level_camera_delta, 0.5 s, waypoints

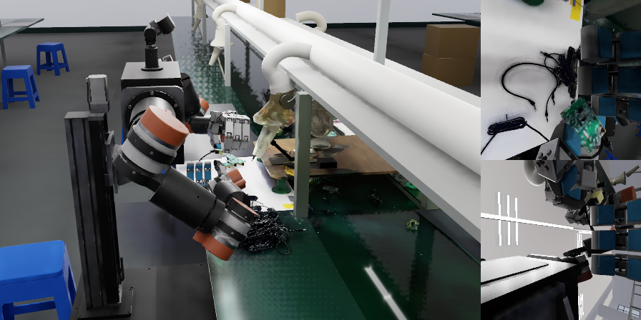R -103 672 1811, 2 -87 49, 67 -35 -66, 35, tips -99 -65 136, -99 -110 135, -74 -129 133, -48 -144 129. L -68 660 1908, -12 96 -26, 63 -13 -77, 8, tips -99 71 132, -97 111 133, -52 94 101, -26 108 91. Camera 838, 0 34 94, 100 0 0

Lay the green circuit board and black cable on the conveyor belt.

R500499495500500500503t500499500i500500500m500500500r500500500 L500500500500500500498i500499500m500500500r500500500
